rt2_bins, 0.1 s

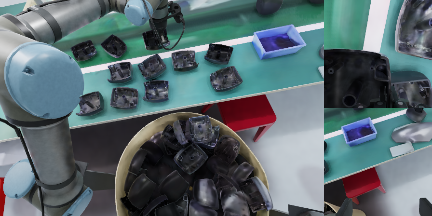R 373 -527 446, 51 3 -86, 1 -100 -4, 87. L 651 180 121, -2 6 -100, -85 -53 -1, 8. Camera 76 -7 766, 37 16 -91, 19 -98 -10

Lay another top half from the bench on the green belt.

0 128 128 128 128 128 128 1 142 142 121 128 128 128 255
